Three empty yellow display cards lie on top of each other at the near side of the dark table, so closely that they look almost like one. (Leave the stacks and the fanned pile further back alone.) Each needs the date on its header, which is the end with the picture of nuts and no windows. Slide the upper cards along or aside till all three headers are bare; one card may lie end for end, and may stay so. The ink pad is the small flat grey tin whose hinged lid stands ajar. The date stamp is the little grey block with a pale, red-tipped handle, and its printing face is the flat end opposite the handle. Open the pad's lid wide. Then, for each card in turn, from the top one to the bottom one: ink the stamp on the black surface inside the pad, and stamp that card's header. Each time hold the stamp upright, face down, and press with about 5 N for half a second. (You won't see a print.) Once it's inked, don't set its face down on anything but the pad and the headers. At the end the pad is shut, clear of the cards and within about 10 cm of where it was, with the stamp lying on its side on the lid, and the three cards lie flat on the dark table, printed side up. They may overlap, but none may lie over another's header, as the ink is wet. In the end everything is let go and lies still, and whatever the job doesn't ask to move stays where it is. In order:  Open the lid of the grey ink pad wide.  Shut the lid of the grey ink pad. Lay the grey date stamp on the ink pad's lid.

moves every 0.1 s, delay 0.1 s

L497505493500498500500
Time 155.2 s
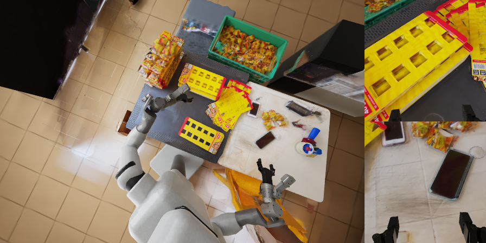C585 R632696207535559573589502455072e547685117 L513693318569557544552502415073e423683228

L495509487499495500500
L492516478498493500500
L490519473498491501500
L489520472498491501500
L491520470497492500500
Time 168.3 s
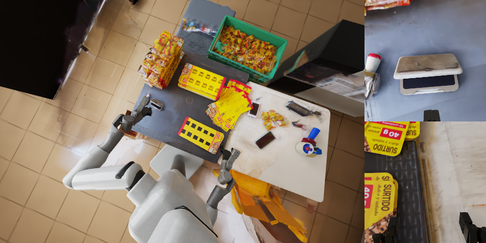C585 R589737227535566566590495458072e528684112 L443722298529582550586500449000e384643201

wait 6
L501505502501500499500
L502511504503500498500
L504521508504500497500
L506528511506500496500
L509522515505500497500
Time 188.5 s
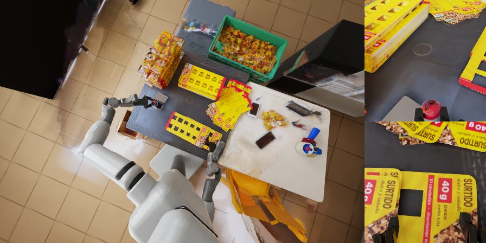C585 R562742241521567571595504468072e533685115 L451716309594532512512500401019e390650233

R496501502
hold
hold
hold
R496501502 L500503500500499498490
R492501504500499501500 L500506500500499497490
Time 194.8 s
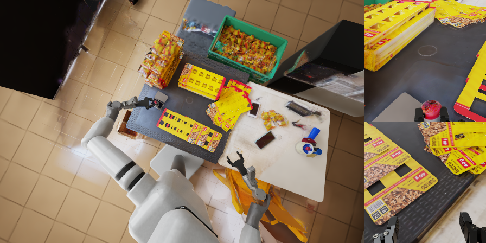C585 R590718214461543581591502542072e577660097 L452723310596523515516501401019e395650244

R504492499503497499500 L499503497
R504492500503497499500 L499502498
R502493502503498499500 L499502498
R500494504 L499502498
R498494504 L499502498
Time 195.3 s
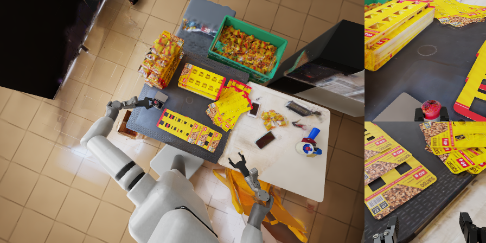C585 R592717213459542581589501545072e578659097 L452723310596523515515501401019e395650244

R498494504 L499502498
R498494504 L499502498
R499496503 L499502498
R499497502 L499502498
L499502498
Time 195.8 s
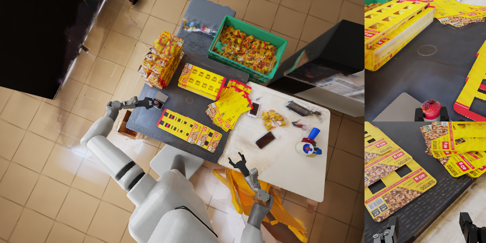C585 R591716214459541581589500545072e578659098 L452723310596523515515501401019e395650244

L499502498
L499502498
L499502498
L499502498
L499502498
L501498497
L503493496
L511483490
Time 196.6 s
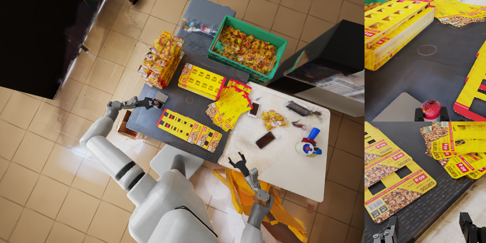C585 R591716214459541581589500545072e578659098 L452723309596524515516500401019e394647244

L519474488
L527478480500500499490
L529488475
L528492474498500499490
L528495476499499499490e496488497
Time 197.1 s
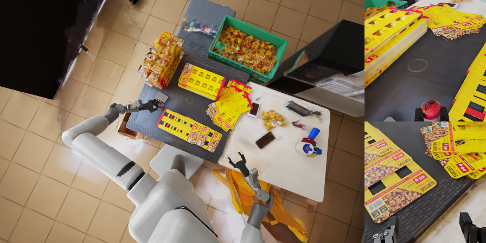C585 R591716214459541581589500545072e578659098 L464715300596524517517501401019e390631247

L530498475499498499490e493497489
L530496479499496498490
L520496486
L520497485e496504492
L526498483499498499490e495507489
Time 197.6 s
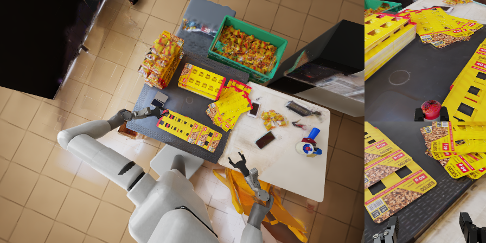C585 R591716214459541581589500545072e578659098 L474715291595525518518501402019e388629245

L532495480499497497490
L522495487499498497490
L521497485499498498490
L526498482499497498490
L532496476498498497490
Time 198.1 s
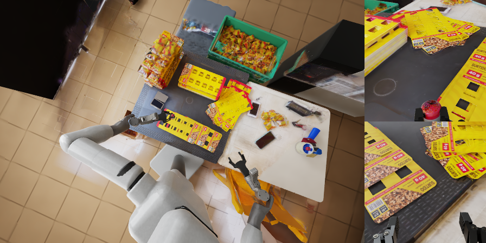C585 R591716214459541581589500545072e578659098 L486715283594525521521502402019e387632241

L522497485498498498490
L521496485498498498490
L526498481498498498490
L532497475498498498490e500521484
L521496485498498498490e500515488
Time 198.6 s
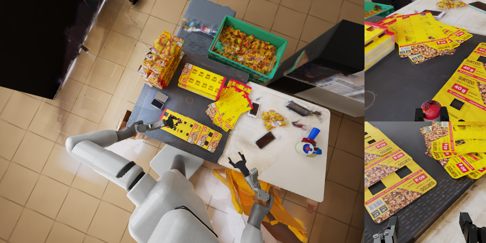C585 R591716214459541581589500545072e578659098 L498716273594525523523502403019e387638237

L522495485498498497490
L527498481498498498490
L532496475497498497490
L521496484498498497490
L521496483498498498490
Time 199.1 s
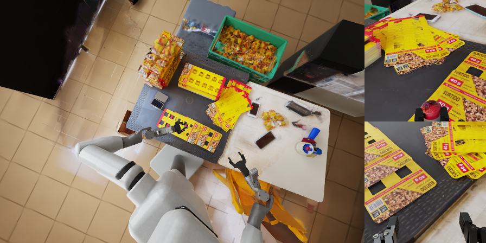C585 R591716214459541581589500545072e578659098 L510716265594524525526502403019e388648230

L527498479
L533496474497499497490
L521496483497499497490
L520501483497499498490
L522506482
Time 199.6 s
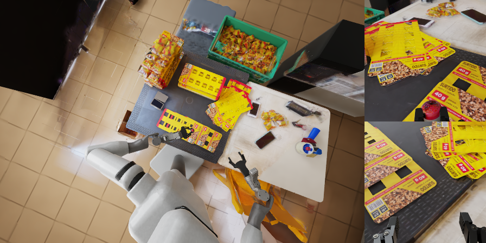C585 R591716214459541581589500545072e578659098 L521716257593524527528502404019e392657224

L521505482497499498490
L513509489498499498490e510516488
L508513492e509513490
L505514494
L504510494
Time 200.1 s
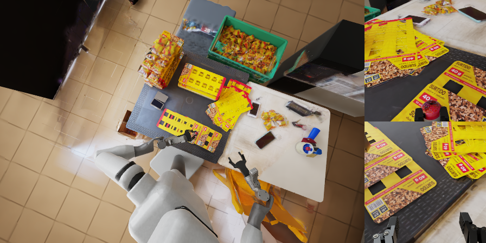C585 R591716214459541581589500545072e578659098 L528722252593524529529502404019e397666219

L503507495
L502505495
L501505496
L501505495
L501505496
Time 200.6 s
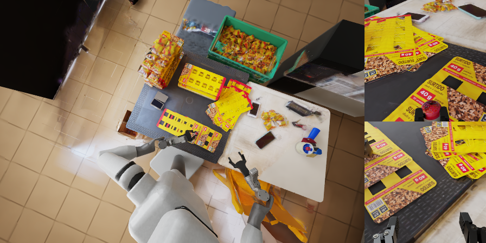C585 R591716214459541581589500545072e578659098 L528725252593523529529502404019e399668218

L499506495
L498507495
L498507495
L498507495
L498507494
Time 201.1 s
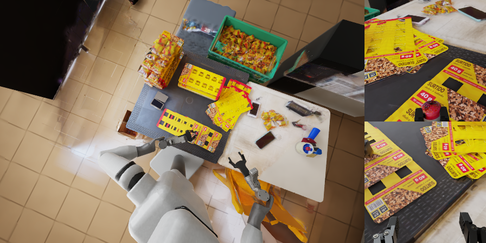C585 R591716214459541581589500545072e578659098 L528725252593522529529502404019e400668217

L498507494
L498507495497500501490
L498507495497500501490
L497507494497500501490
L497506494497500501490
L498506494497500501490
L498507494497500501490
L497507494
L497507494
L497507494
L498505495
L498504496
L498504496
L498504496
L498504496
L498504496
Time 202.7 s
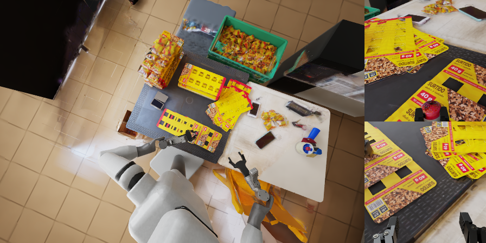C585 R591716214459541581589500545072e578659098 L529725252593522529529502404019e400668217

L498504496
L499504496
L499501497
L499498498
L491487503
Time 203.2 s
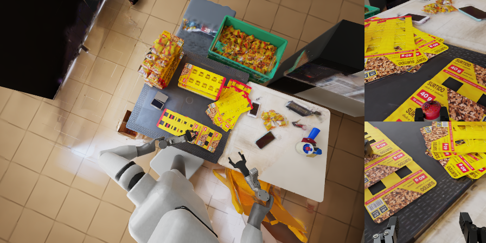C585 R591716214459541581589500545072e578659098 L528725252593523529529501404019e399667218

L484477509
L479475516
L475481518
L473484519
L473489519500502499490
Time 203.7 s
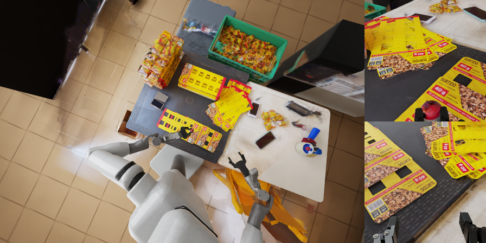C585 R591716214459541581589500545072e578659098 L516718259593525529529500404019e391656224

L473493521501503499490
L472496523
L482496515e495488504
L482497514500501499490e496489503
L477496519499502498490
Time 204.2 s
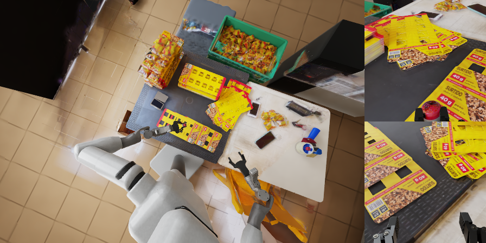C585 R591716214459541581589500545072e578659098 L504717268594524525526500403019e387645230

L472497525
L482497516
L482497515501501500490
L477495519
L472496525501502499490
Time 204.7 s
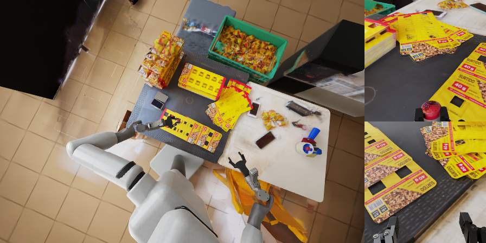C585 R591716214459541581589500545072e578659098 L493717276594524523524500403019e386639234

L482498515e499496501
L482498516e499498500
L477496520500501499490
L472496525
L483496517
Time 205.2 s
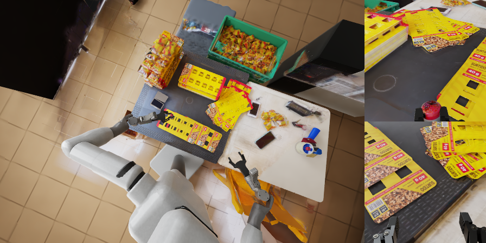C585 R591716214459541581589500545072e578659098 L479716287595525520520499402019e386636237

L483497516501501499490
L478496520
L473496526502501499490e502506501
L483496517e501506499
L483496519501500499490
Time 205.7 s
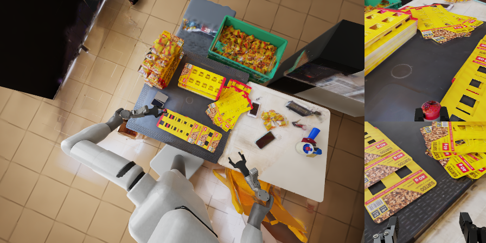C585 R591716214459541581589500545072e578659098 L469717294595525517518500402019e387636238

L478496521
L473498526501501499490
L485498517
L486502517
L480506518501501499490
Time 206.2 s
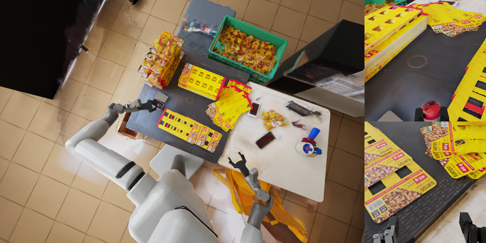C585 R591716214459541581589500545072e578659098 L458717303596525515516499401019e389641240

L483505518
L491506516
L494510511
L497511506
L501508503
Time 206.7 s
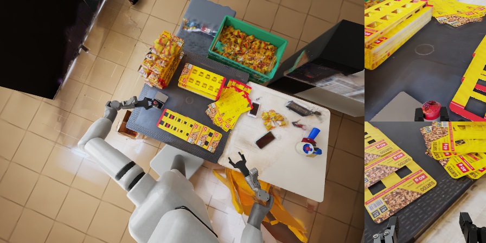C585 R591716214459541581589500545072e578659098 L450723309596525515516499401019e393649241

L502504500
L501504499
L501504498
L501504498
L500504497
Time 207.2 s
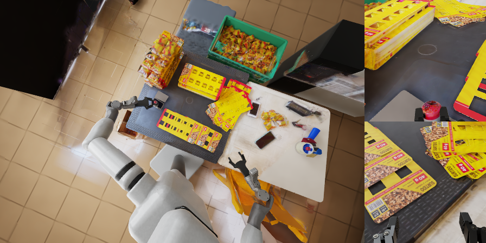C585 R591716214459541581589500545072e578659098 L451723310596523515516500401019e395652241

L500504497
L500504497
L500504497
L500501497
L501499498
L507490494
L514482491e487467506
L524481485e488463508
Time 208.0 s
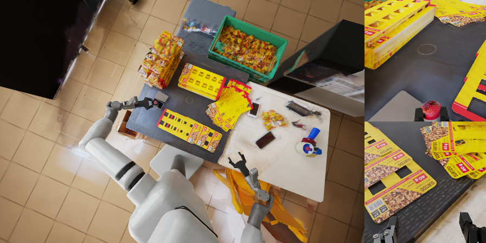C585 R591716214459541581589500545072e578659098 L453720309596524517517500402019e392647242

L529488477
L531489475500501499490
L532491477
L533496476500500498490
L533497477e496497494
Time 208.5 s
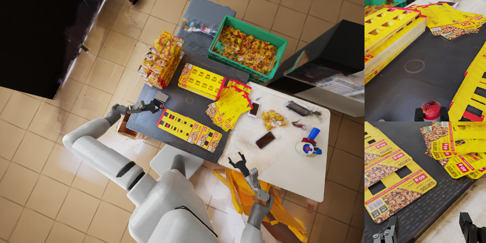C585 R591716214459541581589500545072e578659098 L467717299595525517518500402019e389634244

L524495484500499498490e496500493
L523494486
L528496482
L534496478500499498490
L524496484
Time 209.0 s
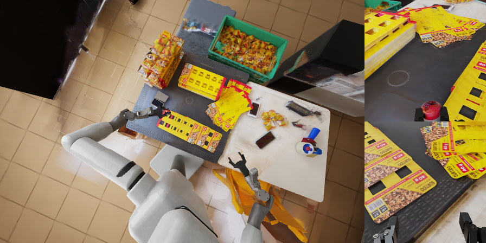C585 R591716214459541581589500545072e578659098 L480717290595525519519501402019e388635241

L524495484499499498490
L529497482500498498490
L535495478500499497490e499515487
L525494485e499512489
L525493487500498497490
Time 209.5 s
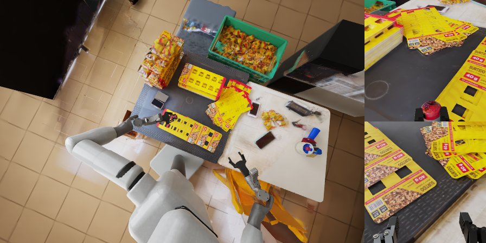C585 R591716214459541581589500545072e578659098 L491718282595525520521501402019e387638238

L529495483
L535494478499499497490
L525493485
L525493485500499497490
L530495483
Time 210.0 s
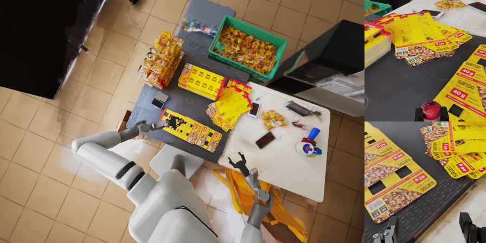C585 R591716214459541581589500545072e578659098 L502718274594525522523501403019e388645234

L535494478500498497490
L525492486500498497490e505518487
L526493485499499497490
L530494483
L535492479499498497490
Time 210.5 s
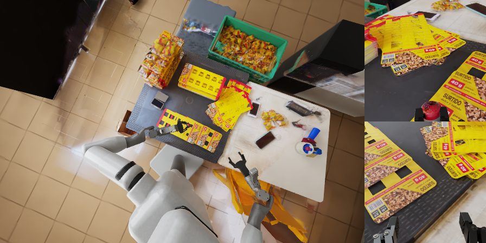C585 R591716214459541581589500545072e578659098 L516719265594526525525501403019e392655228

L525492485499498497490
L525492484
L529495483500499498490
L535493478
L525492485
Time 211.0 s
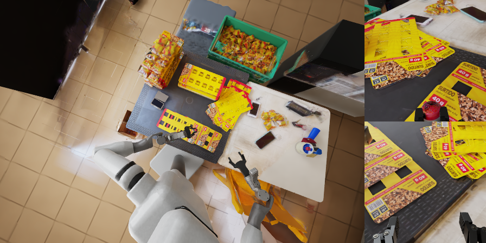C585 R591716214459541581589500545072e578659098 L528719257593526527527501404019e397664223

L525495485500499497490e515518486
L528499484e519522483
L529500482499498498490
L520497490
L515501491
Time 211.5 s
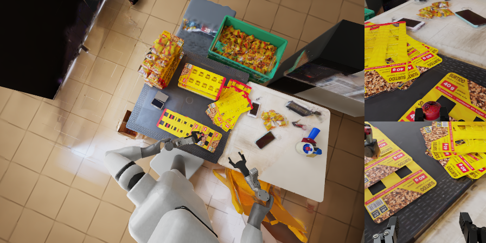C585 R591716214459541581589500545072e578659098 L540720249592525529529501404019e405674216

L513505493
L512505493
L510502495
L508499497
L506499498
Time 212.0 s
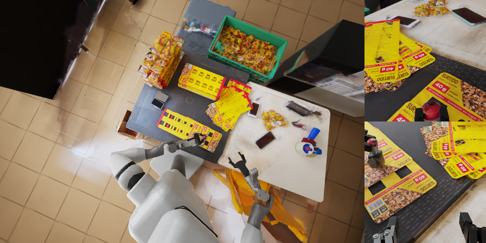C585 R591716214459541581589500545072e578659098 L544725246592525529529501404019e409677214

L504500498
L503502498
L503503498
L501504498
L500505497
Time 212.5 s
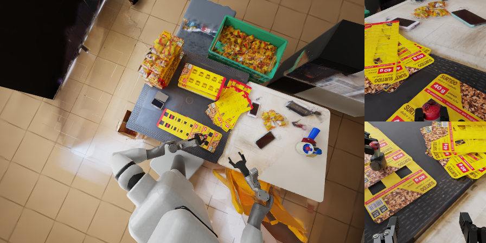C585 R591716214459541581589500545072e578659098 L545726246593523529530501405019e411678214

L500505497
L500505497
L499504497
L499504497
L499504497
L499504497
L499504497
L499504497
L499504497
L499504497
L499504497
L499504497
L499504497
L499502498
L500500499
L495491503499500500490
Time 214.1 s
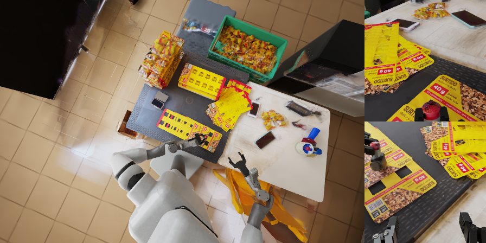C585 R591716214459541581589500545072e578659098 L546726246593523529530501405019e410677214

L490482506499500498490
L482477512500500496490
L476476515501501495490
L474480515501501496490
L474486517
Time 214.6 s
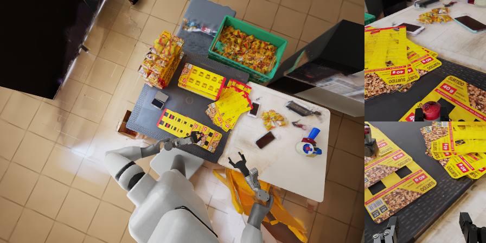C585 R591716214459541581589500545072e578659098 L537719250594521528529500404019e403672217

L473491519
L471493521501501498490
L482494513
L481496514
L476495517500502499490
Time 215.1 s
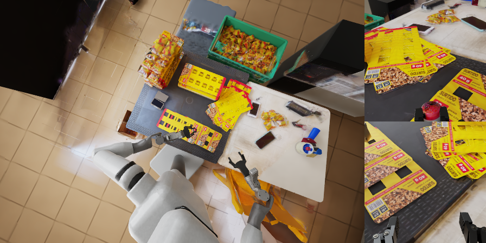C585 R591716214459541581589500545072e578659098 L523717259594519527528500404019e395661223

L471496522
L481496515e493488503
L481497514e494489501
L476496519500501498490
L471497523
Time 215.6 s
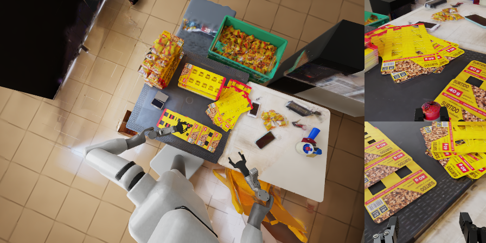C585 R591716214459541581589500545072e578659098 L511717268595519524525500403019e390653226

L481497515
L481497514500501500490
L476495518
L471496523501502499490
L481497514e498493502
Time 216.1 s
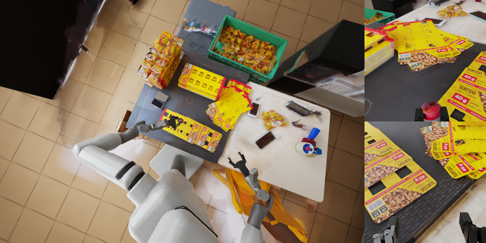C585 R591716214459541581589500545072e578659098 L498716277596519522522500403019e388646231

L481497516e498495501
L476496519
L471497523501501499490
L481497516
L482496517
